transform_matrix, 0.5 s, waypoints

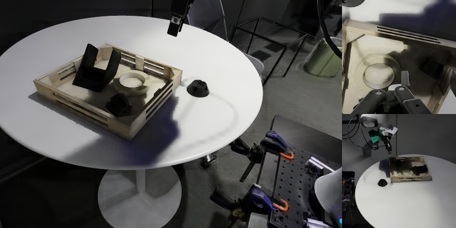R 515 30 215, 11 22 -97, -29 94 18, 46. Camera 323 432 382, 29 -67 -69, -87 -48 10
matrix: -0.951 -0.289 0.110 0.515 -0.259 0.939 0.224 0.030 -0.168 0.184 -0.968 0.215; gripper: 0.046

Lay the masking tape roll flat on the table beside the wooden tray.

matrix: -0.979 -0.200 0.027 0.636 -0.199 0.979 0.050 0.065 -0.036 0.044 -0.998 0.111
